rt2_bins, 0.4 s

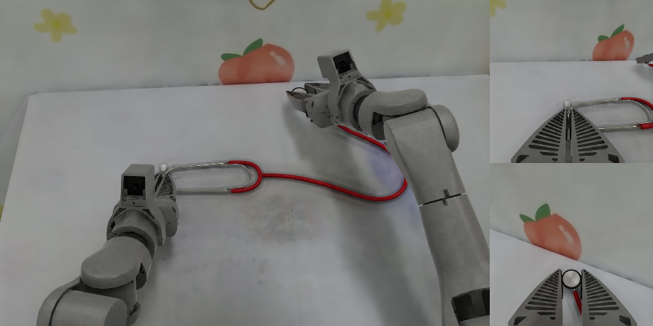R 713 -180 39, 72 31 -62, 40 -92 1, 34. L 533 98 20, 81 -9 -58, -11 -99 0, 5. Camera 31 -21 828, 55 -4 -84, -7 -100 0

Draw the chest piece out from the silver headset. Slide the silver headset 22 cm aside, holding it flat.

0 128 128 129 128 128 128 255 128 128 128 128 128 128 255
